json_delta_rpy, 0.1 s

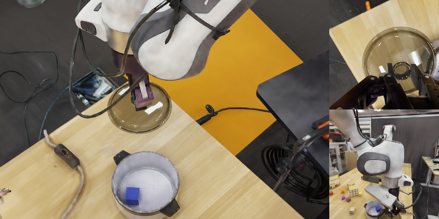R 434 -337 131, -1 0 -100, 25 97 -1, 31. Camera 639 111 801, -29 -49 -82, -86 50 0

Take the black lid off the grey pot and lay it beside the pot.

{"arm": {"position": {"x": -4.6, "y": -9.2, "z": -14.5}, "grip": 0.00}}
